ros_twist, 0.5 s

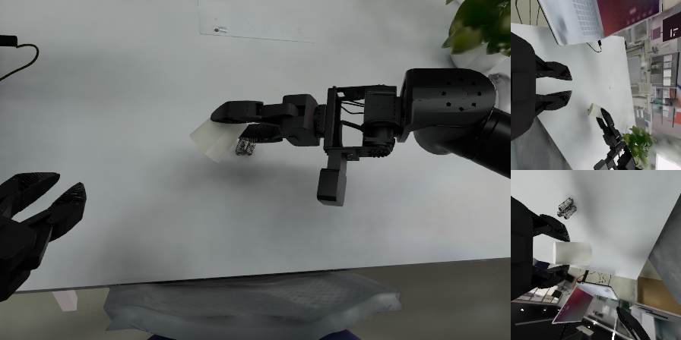R 524 89 138, 29 78 -55, -7 59 80, 58. L 383 310 216, 73 -34 -59, -42 -91 0, 25. Camera 171 201 701, 42 -24 -88, -11 -97 22

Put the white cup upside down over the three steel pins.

right_twist: {linear: {x: 0.036, y: -0.076, z: -0.012}, angular: {x: -0.76, y: -1.12, z: 0.88}}
right_gripper: {position: 0.048}
left_twist: {linear: {x: 0.000, y: 0.000, z: 0.000}, angular: {x: 0.00, y: 0.00, z: 0.00}}
left_gripper: {position: 0.025}
